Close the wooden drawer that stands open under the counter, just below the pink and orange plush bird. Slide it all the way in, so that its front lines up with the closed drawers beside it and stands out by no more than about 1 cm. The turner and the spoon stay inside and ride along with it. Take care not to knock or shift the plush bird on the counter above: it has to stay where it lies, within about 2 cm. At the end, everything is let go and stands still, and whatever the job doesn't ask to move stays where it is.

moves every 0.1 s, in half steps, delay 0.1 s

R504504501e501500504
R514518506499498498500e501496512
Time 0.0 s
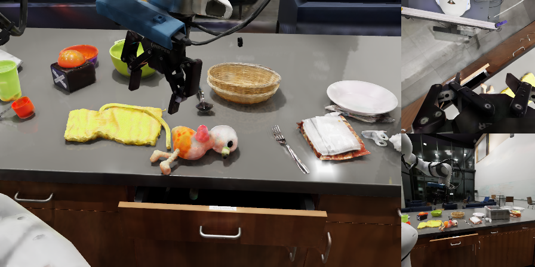C536 R479601403476597493422485561088e425531311

R531540514501498496500e504492528
R554568522500494494500e506488548
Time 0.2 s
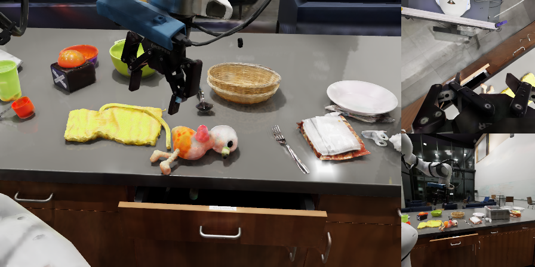C536 R479602403476597493422485561088e425530312

R576596524500492492500e512486567
R594622520499488490500e520484584
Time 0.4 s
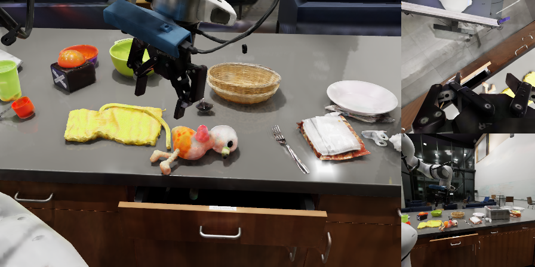C536 R482606405478597494421486560088e425530314

R606642515499484490500e532484595
R612660505499480490500e546486599
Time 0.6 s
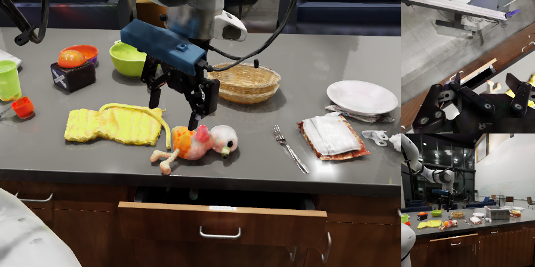C536 R490618407480598493419488557088e428528322

R612674492502478491500e560490599
R607684481502474493500e576494594
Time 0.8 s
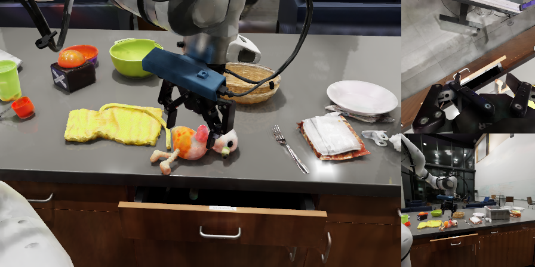C536 R498630407483598493416489553088e431527329

R598690471505472494500e592500587
R584690465509468495500e606506575
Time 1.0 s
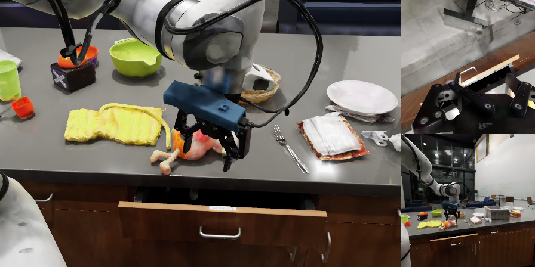C536 R506645405485599493413490548088e438527335

R566684462514466498500e618512559
R547676461518466499500e624518541
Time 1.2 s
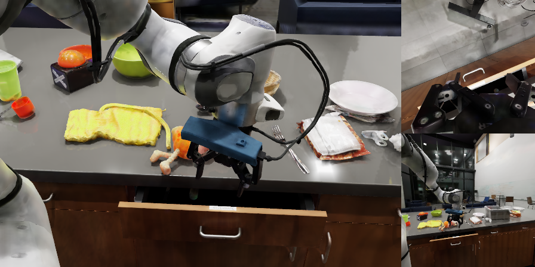C536 R511659403486599495409489541088e446528340

R530662466520466498500e628524525
R515644473524468497500e627530506
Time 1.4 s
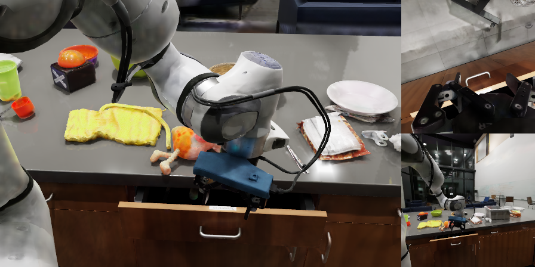C536 R513669400486599498407487535088e452528343

R506624484530468495500e625534486
R498604494536470494500e624536468
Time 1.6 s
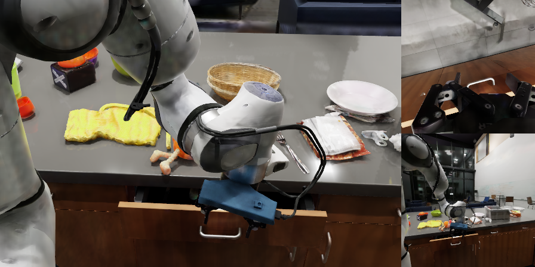C536 R514682398487599503404486526088e463531344

R493584504537474491500e617540453
R489562514536478489500e605540446
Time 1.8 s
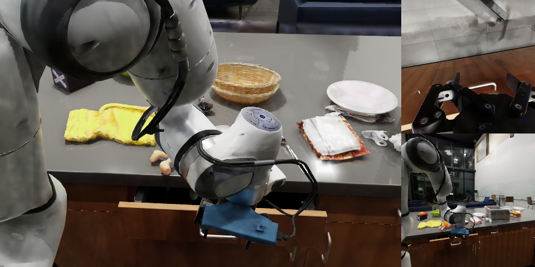C536 R513689397488599512403486518088e471534341

R490540522536480489500e587538443
R491522526532484488500e571534444
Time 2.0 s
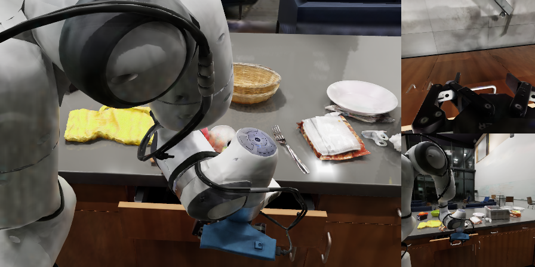C536 R512693398489597519402487512088e478536338

R497508524528488490500e555530446
R500500521524492489500e541524455
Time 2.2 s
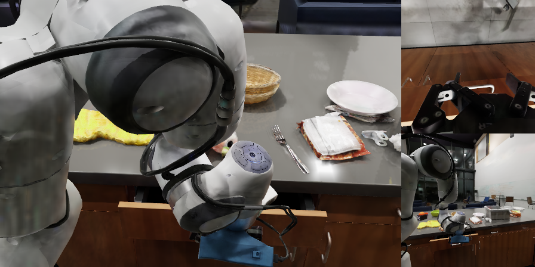C536 R511695400491596526401488508088e483538334

R502498514518494491500e527516465
R502496508510496493500e517510478
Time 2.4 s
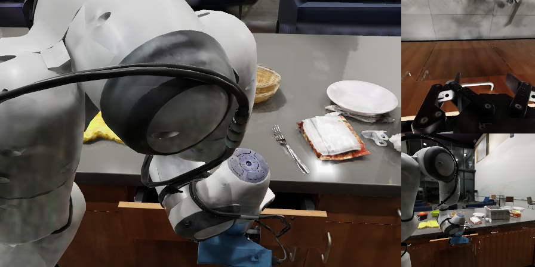C536 R511695401492595531401490506088e485540332

R503496503505496496500
R502494501503496497500
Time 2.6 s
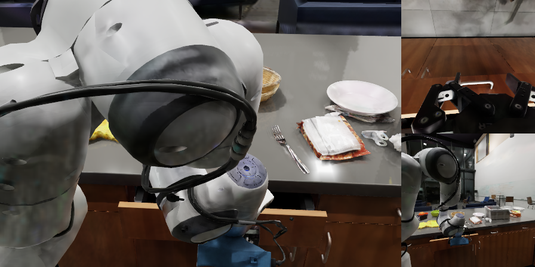C536 R511695402492594532401490505088e487541331

R504494501
R504494501
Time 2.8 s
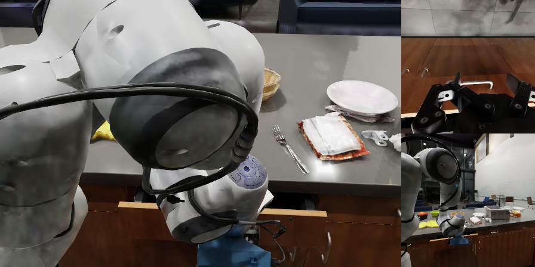C536 R511695402492594532401490505088e487541330

R504496499
hold
